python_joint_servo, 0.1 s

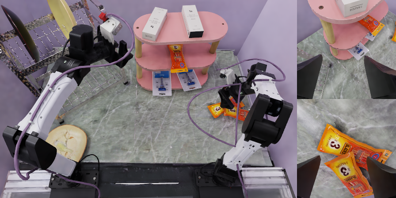R joints -23 101 74 -51 -30 -67, 345 -388 95, 35 40 -85, 73 -68 -2, 87. L joints -21 86 91 -22 23 7, 401 90 373, 69 -67 -27, -70 -72 1, 79. Camera -176 11 958, 52 -2 -85, -2 -100 1
right.servo_j([-0.404, 1.767, 1.285, -0.897, -0.531, -1.167])
right.gripper.move(0.087)
left.servo_j([-0.362, 1.501, 1.581, -0.391, 0.398, 0.120])
left.gripper.move(0.079)

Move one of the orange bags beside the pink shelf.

right.servo_j([-0.458, 1.862, 1.418, -1.112, -0.387, -1.480])
left.gripper.move(0.080)
